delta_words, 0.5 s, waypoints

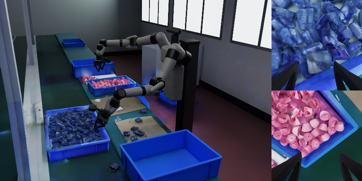R -312 599 2179, 0 100 0, -36 1 -93, 60. L -247 753 1442, -61 78 17, 5 -17 98, 56. Camera 817, 0 34 94, 100 0 0

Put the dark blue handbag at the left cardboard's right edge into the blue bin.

R left 1 tipaway 0 open 1 L right 48 up 31 away 21 tipnear 5 cw 6 tipright 3 open 1
